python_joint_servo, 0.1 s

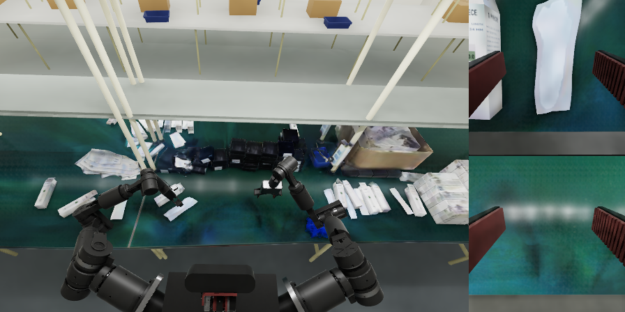R joints -51 72 87 -109 34 125 44, 488 -217 124, 23 0 -97, 0 -100 0, 83. L joints 42 55 -57 -104 -61 95 -23, 466 288 94, 15 -16 -98, -71 -70 1, 84. Camera -118 -16 1248, 62 -1 -78, 1 -100 3
right.servo_j([-0.882, 1.251, 1.527, -1.894, 0.601, 2.177, 0.766])
right.gripper.move(0.083)
left.servo_j([0.734, 0.968, -0.995, -1.814, -1.064, 1.663, -0.393])
left.gripper.move(0.084)

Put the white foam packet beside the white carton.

right.servo_j([-0.877, 1.255, 1.524, -1.887, 0.601, 2.178, 0.766])
right.gripper.move(0.085)
left.servo_j([0.704, 0.970, -1.017, -1.823, -1.079, 1.707, -0.404])
left.gripper.move(0.086)
